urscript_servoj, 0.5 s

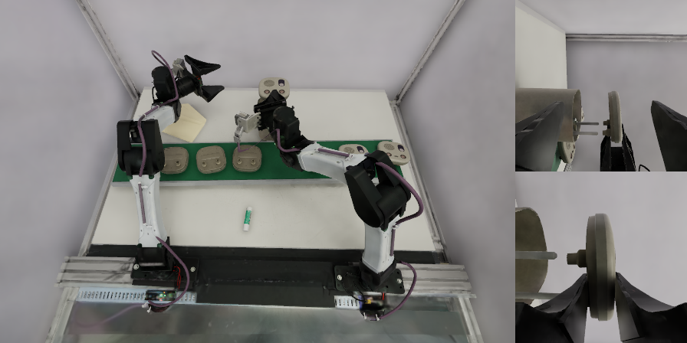R joints 40 114 76 35 17 -88, 504 0 236, 92 38 -6, 6 2 100, 24. L joints 4 138 103 37 50 -94, 616 197 211, 69 -73 -1, 2 0 100, 88. Camera -124 11 844, 50 3 -87, 5 -100 -1
servoj([0.6924, 1.9839, 1.3185, 0.6060, 0.2937, -1.5356]) # right
rq_move(187) # right
servoj([0.0774, 2.4002, 1.8014, 0.6537, 0.8721, -1.6462]) # left
rq_move(1) # left

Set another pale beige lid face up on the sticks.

servoj([0.6904, 2.0296, 1.2622, 0.6980, 0.2831, -1.5305]) # right
rq_move(221) # right
rq_move(0) # left
